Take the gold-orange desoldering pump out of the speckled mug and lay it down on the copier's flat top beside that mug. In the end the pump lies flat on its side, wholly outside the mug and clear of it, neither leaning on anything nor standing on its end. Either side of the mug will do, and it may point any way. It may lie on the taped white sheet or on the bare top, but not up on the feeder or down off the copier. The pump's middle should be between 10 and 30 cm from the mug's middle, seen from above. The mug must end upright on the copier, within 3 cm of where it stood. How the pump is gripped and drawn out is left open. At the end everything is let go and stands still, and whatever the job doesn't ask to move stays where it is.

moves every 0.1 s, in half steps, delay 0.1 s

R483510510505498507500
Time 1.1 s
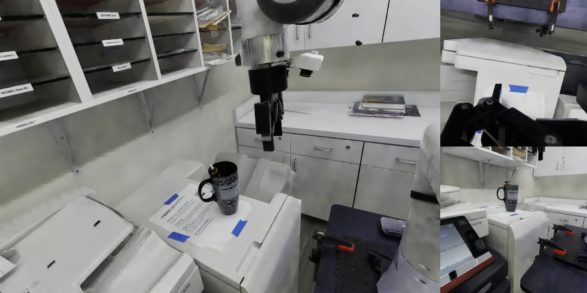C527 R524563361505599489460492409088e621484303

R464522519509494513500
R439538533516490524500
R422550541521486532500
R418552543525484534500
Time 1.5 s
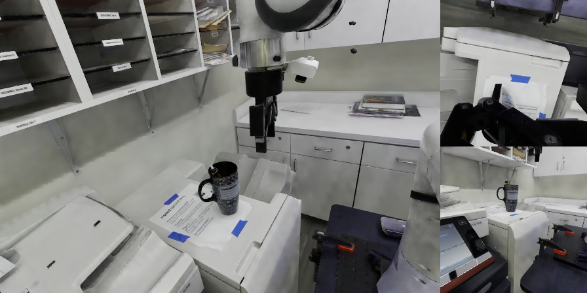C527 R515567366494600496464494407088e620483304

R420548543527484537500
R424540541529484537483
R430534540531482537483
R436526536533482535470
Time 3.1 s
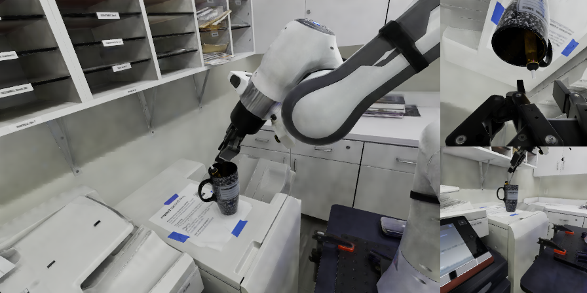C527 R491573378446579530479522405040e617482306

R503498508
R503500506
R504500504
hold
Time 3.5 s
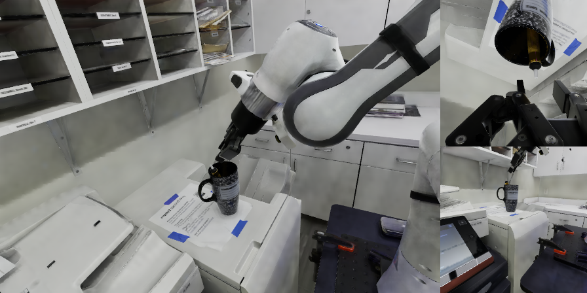C527 R491573379445578531479524405040e617482306

hold
hold
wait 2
R486518503
R473536506
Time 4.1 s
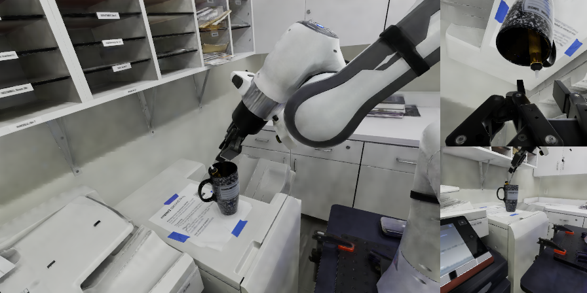C527 R491573379445577532479524405040e616481307

R473538506
R467546507
R465544509
R463540509
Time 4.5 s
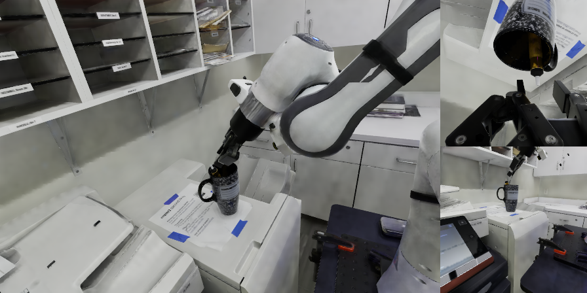C527 R489580380445577532479524405040e608478311

R461534510
R463526509
R463520507
R465518505
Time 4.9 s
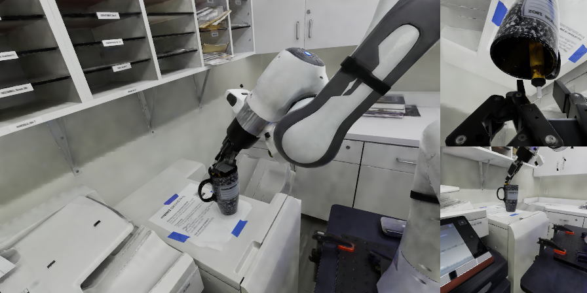C527 R487584382445577532479525405040e602477314

R468516503
R468514503
R470512501
R472508499
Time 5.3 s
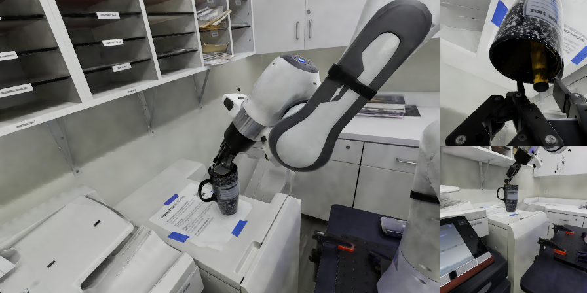C527 R485586383445577532480525405040e598476317

R474504498
R476502496496500500461
R476500496496500500461
R478498496496500500464
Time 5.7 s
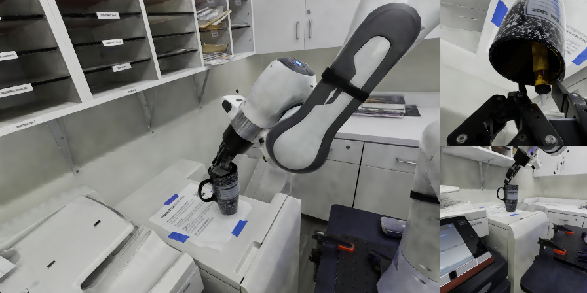C527 R484587383445577532480525405028e596476318

R482500496496502500473
R486500499496502500481
R490500499498502500481
R494502497498502500481
